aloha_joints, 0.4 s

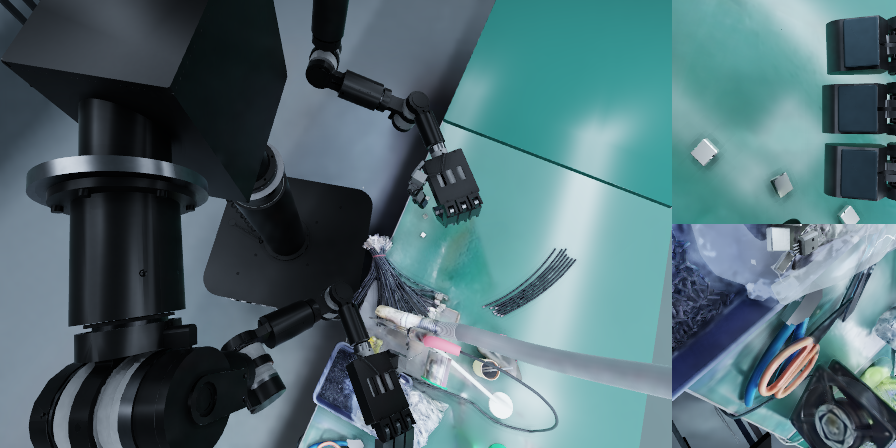R joints 105 -80 -122 -40 97 -104 -92, 377 -494 52, -30 -45 -84, 9 87 -49, 110, tips -113 -43 143, -155 -167 132, -131 -189 131, -104 -208 124. L joints -85 -93 -109 80 -81 -57 -67, 463 57 68, 0 12 -99, 92 -38 -5, 23, tips -112 69 128, -96 96 125, -73 116 125, -50 133 117. Torso joints 42. Base. Camera 254 -320 920, -6 31 -95, 98 19 0
[-1.481, -1.627, -1.904, 1.403, -1.408, -0.994, -1.162, 0.20, -0.112, 0.069, 0.128, -0.096, 0.096, 0.125, -0.073, 0.116, 0.125, -0.050, 0.133, 0.117, 1.837, -1.395, -2.136, -0.696, 1.697, -1.817, -1.605, 0.97, -0.113, -0.043, 0.143, -0.155, -0.167, 0.132, -0.131, -0.189, 0.131, -0.104, -0.208, 0.124, 0.042, 0.000, 0.000, 0.000]

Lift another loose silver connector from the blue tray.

[-1.481, -1.627, -1.904, 1.403, -1.408, -0.994, -1.162, 0.20, -0.112, 0.069, 0.128, -0.095, 0.096, 0.125, -0.073, 0.116, 0.125, -0.050, 0.133, 0.117, 1.838, -1.396, -2.137, -0.686, 1.698, -1.817, -1.600, 0.96, -0.113, -0.043, 0.143, -0.155, -0.167, 0.132, -0.131, -0.189, 0.131, -0.104, -0.208, 0.124, 0.042, 0.000, 0.000, 0.000]
